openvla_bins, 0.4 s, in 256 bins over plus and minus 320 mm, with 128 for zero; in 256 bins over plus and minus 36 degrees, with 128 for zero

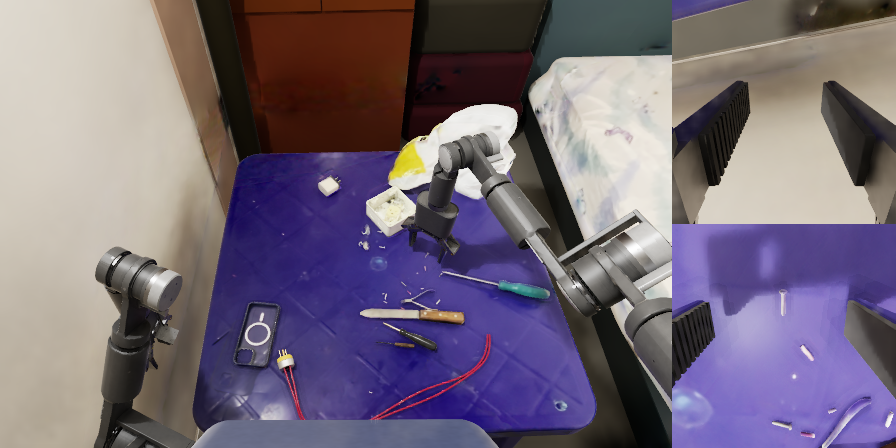R 223 69 1127, 3 58 82, 80 48 -37, 74. L -355 255 907, -14 58 80, -20 78 -60, 46. Camera 957, -3 -62 -79

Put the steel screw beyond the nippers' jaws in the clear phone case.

129 128 131 129 128 129 254 128 128 128 128 128 128 165
